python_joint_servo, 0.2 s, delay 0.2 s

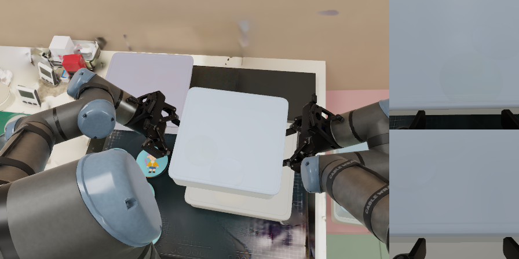R joints -82 -101 -131 -23 131 -69, 457 -138 111, 9 68 -73, 99 -14 0, 87. L joints -67 -102 -116 -77 54 129, 476 131 114, -9 -68 -73, -99 14 -1, 87. Camera 13 -7 987, 49 10 -86, 6 -99 -8
right.servo_j([-1.427, -1.770, -2.292, -0.399, 2.294, -1.200])
right.gripper.move(0.087)
left.servo_j([-1.174, -1.776, -2.030, -1.348, 0.934, 2.254])
left.gripper.move(0.087)

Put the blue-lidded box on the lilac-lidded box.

right.servo_j([-1.369, -1.820, -2.235, -0.358, 2.281, -1.139])
right.gripper.move(0.088)
left.servo_j([-1.144, -1.826, -1.959, -1.390, 0.946, 2.276])
